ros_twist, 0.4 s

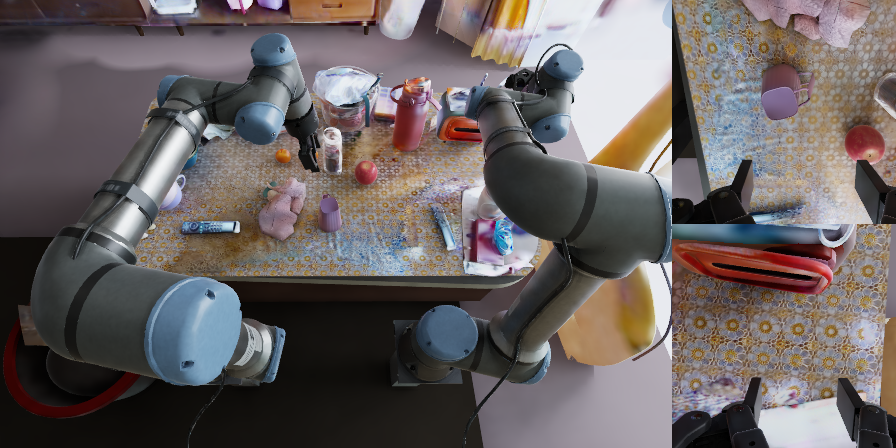R 584 -539 177, 24 2 -97, 6 -100 -1, 54. L 409 6 290, 0 -20 -98, 100 0 0, 70. Camera -183 -45 1019, 49 0 -87, 0 -100 0

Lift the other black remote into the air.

right_twist: {linear: {x: -0.288, y: 0.329, z: -0.253}, angular: {x: -0.09, y: 0.71, z: 0.18}}
right_gripper: {position: 0.054}
left_twist: {linear: {x: 0.000, y: 0.000, z: 0.000}, angular: {x: 0.00, y: 0.00, z: 0.00}}
left_gripper: {position: 0.069}
